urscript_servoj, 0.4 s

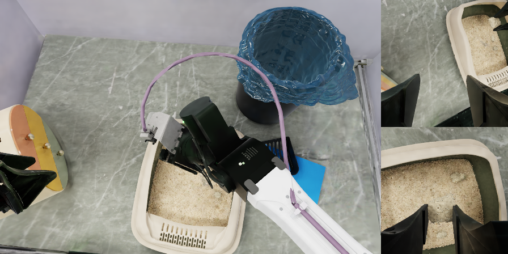R joints 43 103 89 -39 -19 -28, 304 31 176, 20 62 -75, 97 -24 6, 31. L joints 24 55 73 -65 46 20, 227 280 308, 73 -47 -50, -38 -88 27, 59. Camera 156 -5 770, 34 3 -94, 8 -100 0
servoj([0.7487, 1.7927, 1.5495, -0.6720, -0.3274, -0.4884]) # right
rq_move(163) # right
servoj([0.4174, 0.9645, 1.2704, -1.1284, 0.8025, 0.3546]) # left
rq_move(79) # left

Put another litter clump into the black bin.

servoj([0.5916, 1.7345, 1.8558, -0.8995, -0.3123, -0.3245]) # right
rq_move(255) # right
rq_move(78) # left
